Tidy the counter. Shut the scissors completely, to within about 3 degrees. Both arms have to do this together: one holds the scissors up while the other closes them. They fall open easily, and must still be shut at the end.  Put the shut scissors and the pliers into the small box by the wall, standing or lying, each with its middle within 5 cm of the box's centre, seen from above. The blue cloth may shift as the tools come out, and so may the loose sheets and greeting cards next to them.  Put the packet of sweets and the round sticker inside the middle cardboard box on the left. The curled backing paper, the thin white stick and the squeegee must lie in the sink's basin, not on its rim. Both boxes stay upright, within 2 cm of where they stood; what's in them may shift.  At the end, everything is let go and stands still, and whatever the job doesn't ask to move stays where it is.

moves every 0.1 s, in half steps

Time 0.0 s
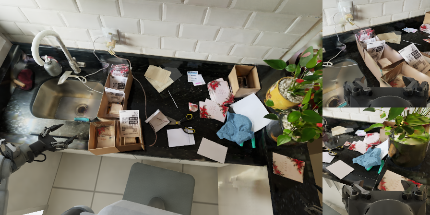C568 R643705238480560578597503523090e589679124 L396704304548559565580500441089e364671168

L488512532498490500460
L477524564496480501460
L472532591496474501460e460484564
L464538604496470501460e456476577
L462548604492468503471
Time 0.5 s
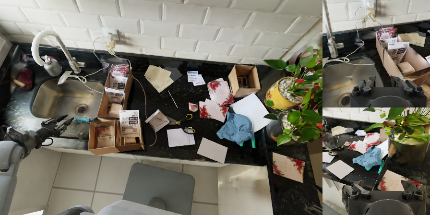C568 R643705238480560578597503523090e589679124 L390709321535560572590499457036e357669180

L460546606492466501484
L465542610494468501500e464478606
L463546610494468503500e467464614
L466554608492466503500
L470556607490464501500
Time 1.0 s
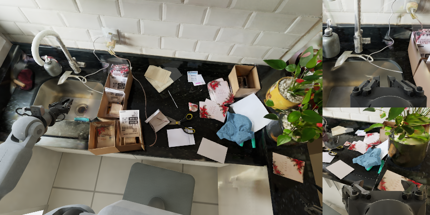C568 R643705238480560578597503523090e589679124 L380720350511565576599499487020e349665208

L477558608490464499500
L481560608490464499500
L484566605486462502500
L488568605486462502500
L492570602486462502500
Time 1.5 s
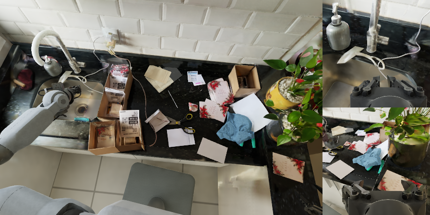C568 R643705238480560578597503523090e589679124 L379736380486573567597496524020e357648253

L490574600486460500500
L493564592488464502500e595514632
L489554584490468501500e596532610
L490542562492476499500
L489528550494482501500
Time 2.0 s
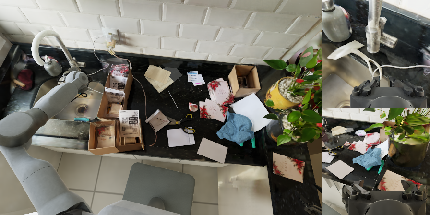C568 R643705238480560578597503523090e589679124 L380750399472579555588499547020e378649282

L487512526498488502500
L491504509
L494502499
hold
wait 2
L492520503500502498500
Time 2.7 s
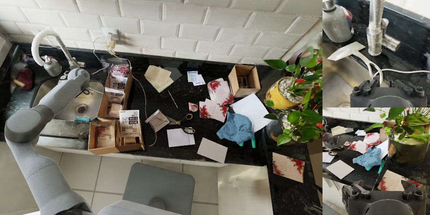C568 R643705238480560578597503523090e589679124 L378752402469579553586499551020e382652286

L483540510498504498500
L481544511
L486536512
L491522509
L495514505
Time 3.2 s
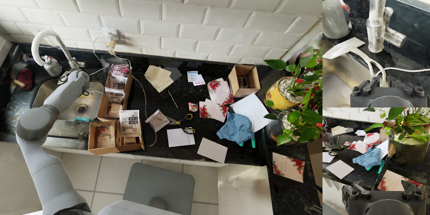C568 R643705238480560578597503523090e589679124 L375760404470580553587500550020e386656288

L499504504502500500480
L502502502500502500480
L504500499500502500488
L502500500500500500491
L502500500500500500491
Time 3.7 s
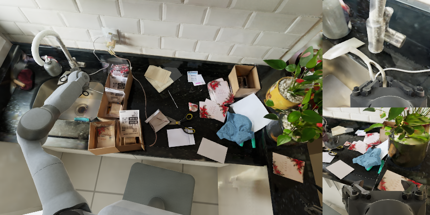C568 R643705238480560578597503523090e589679124 L375761405470579553587500550010e386656288

L502500500500500500491
L499488496
L499478492
L497472492
L499476492
L501486496
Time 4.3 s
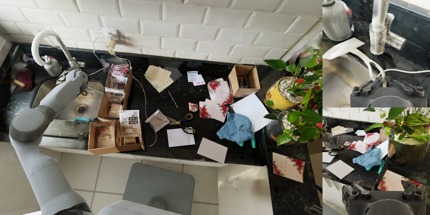C568 R643705238480560578597503523090e589679124 L375756403470579553587499550010e383654286

L500494498
hold
hold
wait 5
L491494467
L485488435
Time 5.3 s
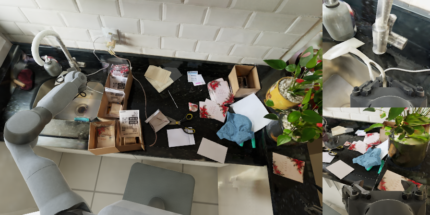C568 R643705238480560578597503523090e589679124 L374755401469579553587500550010e381652284

L482488412
L493490408498506498491
L487504405495516497491
L476516402493524495491
L464542404487536496491
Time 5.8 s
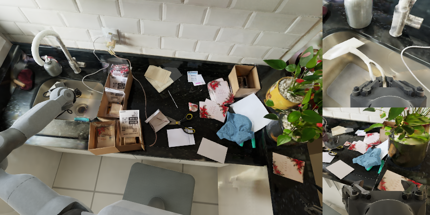C568 R643705238480560578597503523090e589679124 L366755375477581554592501538010e362649263

L459558411485546494491
L458578433483540494491
L457590453483534496491
L467594478484528500491
L468598488484522502491
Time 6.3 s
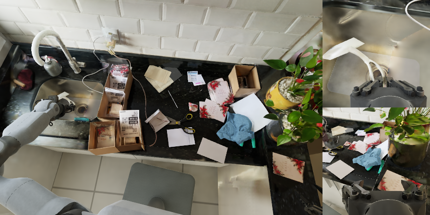C568 R643705238480560578597503523090e589679124 L359774363497588547600499507010e359651259

L474596500486522502491
L472594500486520504491
L468576500489516506491
L476558501492512503491
L480528503496506503514
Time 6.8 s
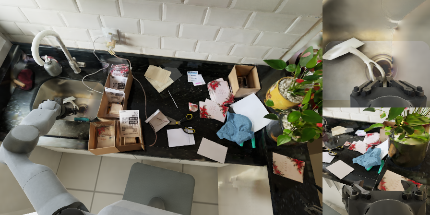C568 R643705238480560578597503523090e589679124 L356794362504593537599499490010e372662275

L488510502498500502511e514506514
L496500503500498500509
hold
hold
L503498504
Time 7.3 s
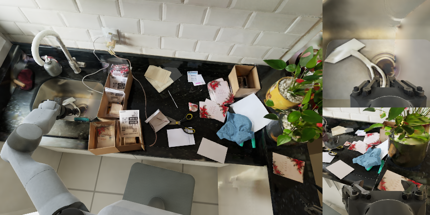C568 R643705238480560578597503523090e589679124 L354795362503593536600500490019e373662276

L502500502
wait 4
L506464497506498501500
L512428496512496502500
L523396495520496501500
L537384491522496501500
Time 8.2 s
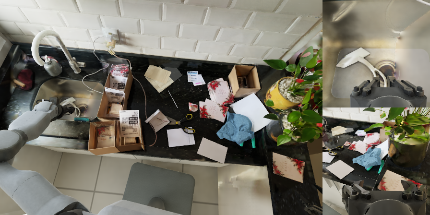C568 R643705238480560578597503523090e589679124 L354783362499590544600505493019e364653268

L547376489522496499500
L552374493522496499500
L558374498524498499500
L564374499524500499500
L576380497522504499507
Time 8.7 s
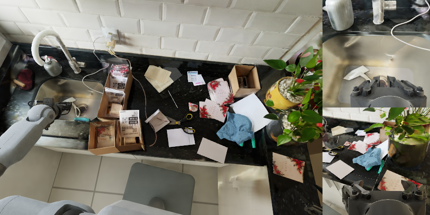C568 R643705238480560578597503523090e589679124 L364750360494579562600508499020e350654236

L584382496522506499507
L592392495522510499505
L598400494522512497500
L604410494518514498500
L608414493516514498500
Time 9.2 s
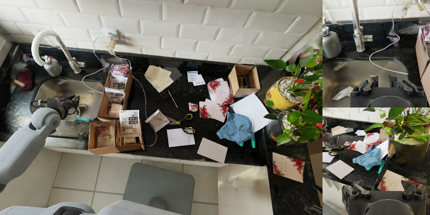C568 R643705238480560578597503523090e589679124 L384727359500568573599508493026e348661224

L614426494514512498500
L618436494512510498500
L627450497510508497500
L631462498508506497500
L631480498
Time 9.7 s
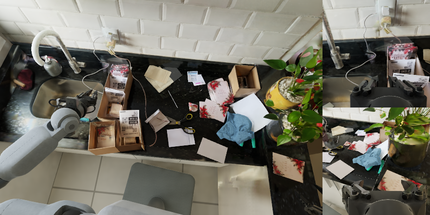C568 R643705238480560578597503523090e589679124 L413712358506560580599507488026e349656233

L633492500498502498500
L631502500495500497500
L630504502496498499500e561450623
L628508503496498499500e573464621
L630508504497498496500
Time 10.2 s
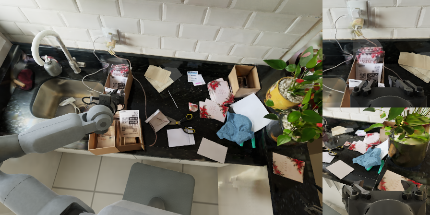C568 R643705238480560578597503523090e589679124 L449712359506562578599503490026e366640267

L624512505495496497500
L626516505494496497500
L622526507494492499500
L618536508494490499500
L616550504490488497500
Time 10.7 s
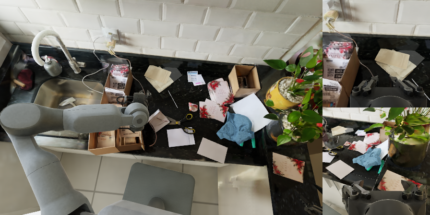C568 R643705238480560578597503523090e589679124 L481719359502567574600500496026e394637291

L608558505488486498500
L602568504488484498500
L595578503486482498500
L591586502484480498500e629540529
L587588504484480498500e626546517
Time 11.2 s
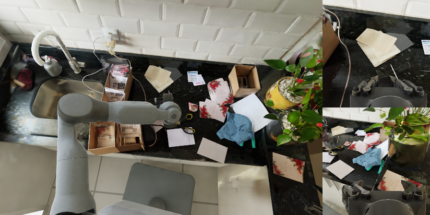C568 R643705238480560578597503523090e589679124 L507738358494577564599499511026e426647302

L576578508488482500500
L565574505488482500500
L549554505490486499500
L535540507494490499500
L515518508498494500500
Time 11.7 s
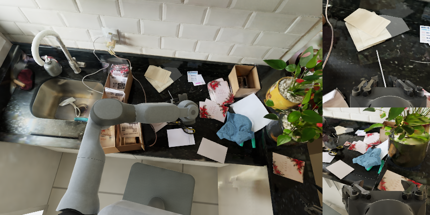C568 R643705238480560578597503523090e589679124 L521753358488582556598500522026e446657302

L505506503
hold
hold
hold
L494518513
L487536526498498498500
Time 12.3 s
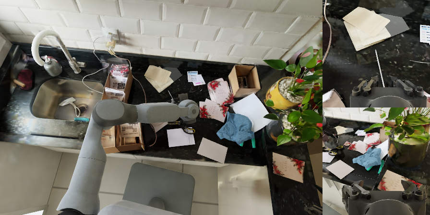C568 R643705238480560578597503523090e589679124 L521755360488582556598500522026e447658302

L484544530
L486540528
L493524519
L497514508
L498510500500500500479e498514498
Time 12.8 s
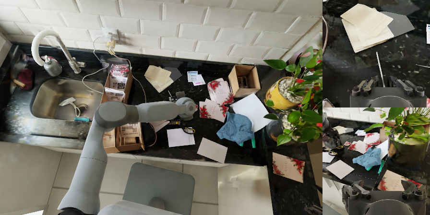C568 R643705238480560578597503523090e589679124 L519760365487582556597499523023e448662302

L498510498500500500479e496514499
L497510494498500500486
L499506496
L499506496
L499506496
L497506496
L489480491
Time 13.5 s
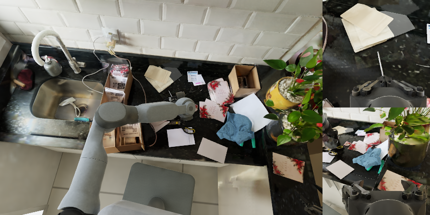C568 R643705238480560578597503523090e589679124 L518761364487582555597500523003e447663302

L482456486
L484444490
L491448493
L493472495
L500488500
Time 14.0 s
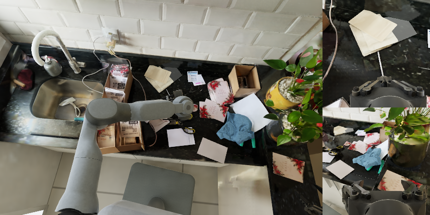C568 R643705238480560578597503523090e589679124 L515752362487583555597500523003e440657303

L502496502
L500496502
L500496502
L500496502
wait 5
L476472499506506501500
L451446499512512500500
L429422496516518502500
L424412488516522502500
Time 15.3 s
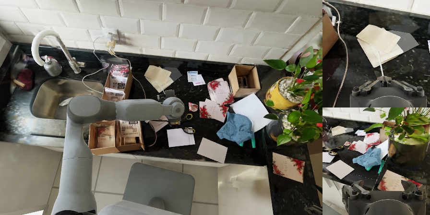C568 R643705238480560578597503523090e589679124 L506742363490578562599499517003e429651303

L419408487516522502500
L415412487516522502500
L407424487514522502500e379436454
L399432486514520502500e377446440
L389444487513516504500
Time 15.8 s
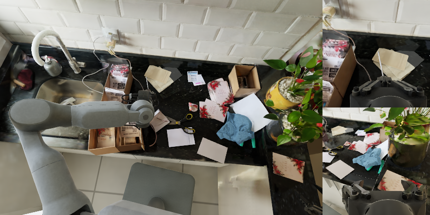C568 R643705238480560578597503523090e589679124 L479719362502567575600499497003e394636291

L387456483508514503500
L381470486506510503500
L377478489506508503500
L375492489505506503500
L375496489505504503500
